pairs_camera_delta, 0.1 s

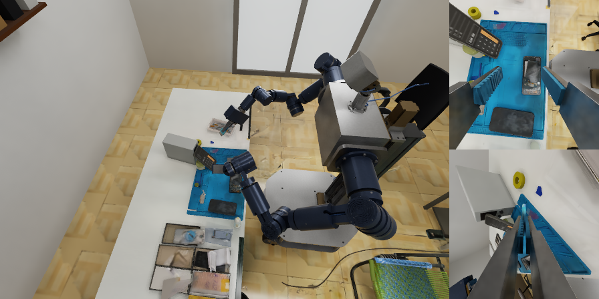R -3 -117 1426, -63 71 33, 59 15 79, 3. L 28 102 1201, 3 8 100, 100 2 -3, 54. Camera 1197, -1 -59 -80

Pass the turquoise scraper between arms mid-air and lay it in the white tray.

R: position x=-9 y=-33 z=+37 rotation rx=+0.6 ry=+10.4 rz=+14.0 grip=-3 | L: position x=+0 y=+0 z=+0 grip=-1
